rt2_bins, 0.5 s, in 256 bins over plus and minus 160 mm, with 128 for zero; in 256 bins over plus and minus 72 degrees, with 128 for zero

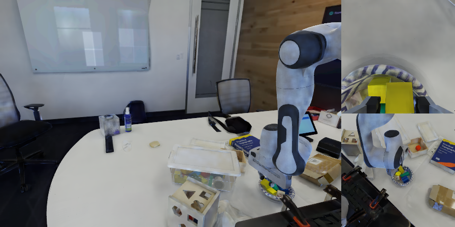R 416 -44 69, 2 -15 -99, 99 14 0, 38. Camera -147 603 660, 89 -28 -35, -29 -96 2

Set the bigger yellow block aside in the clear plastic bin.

0 128 128 128 128 128 128 169
